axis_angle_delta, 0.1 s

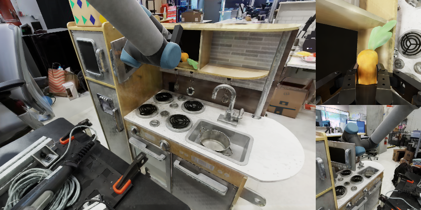R 832 60 361, 76 -13 -64, -65 -11 -75, 28. Camera 195 -331 571, 63 55 -54, 63 -78 -5

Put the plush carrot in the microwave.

position: 0.8 0.0 -0.4; rotation: -0.12 0.50 -0.86 0.1; gripper: 0.0
